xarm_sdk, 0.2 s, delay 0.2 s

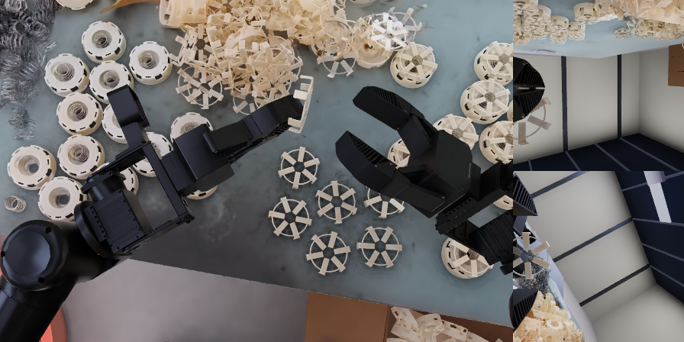R 455 -66 230, 34 92 20, 85 -21 -49, 76. L 468 -7 183, 64 -77 6, -6 3 100, 1. Camera 258 1 745, 22 4 -97, 17 -98 0
right.set_servo_cartesian([454.6, -66.2, 229.8, -67.7, -58.2, -39.7])
right.set_gripper_position(683)
left.set_servo_cartesian([467.7, -6.5, 183.3, 86.4, -1.2, 39.9])
left.set_gripper_position(8)

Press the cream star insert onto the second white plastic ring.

right.set_servo_cartesian([466.4, -42.3, 240.8, -57.6, -54.2, -46.5])
right.set_gripper_position(687)
left.set_servo_cartesian([463.3, 4.5, 192.9, 82.6, 7.2, 42.9])
left.set_gripper_position(0)
